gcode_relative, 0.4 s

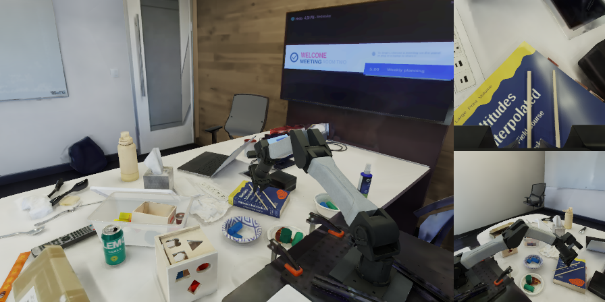R 557 -270 71, 52 -26 -81, -47 -88 -2, 27. Camera -100 571 642, 67 -65 -34, -69 -72 3

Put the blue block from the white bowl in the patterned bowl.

G91 G1 X0.3 Y1.0 Z-0.8 A-0.3 B0.2 C0.0 S27.7
